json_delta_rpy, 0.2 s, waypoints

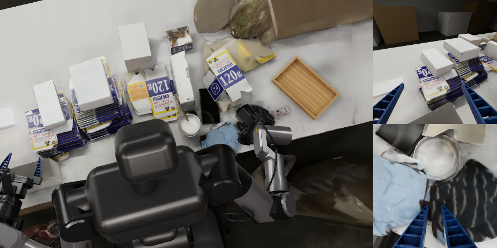R 183 -410 18, 31 14 -94, 43 -90 0, 23. L 247 408 235, 89 -38 -24, -38 -92 3, 101. Camera -168 -71 1844, 24 -6 -97, -25 -97 0

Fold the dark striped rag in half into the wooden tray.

{"right": {"position": {"x": -0.1, "y": 0.1, "z": -1.1}, "rotation": {"roll": 0.1, "pitch": 0.1, "yaw": -0.1}, "grip": 0.21}}
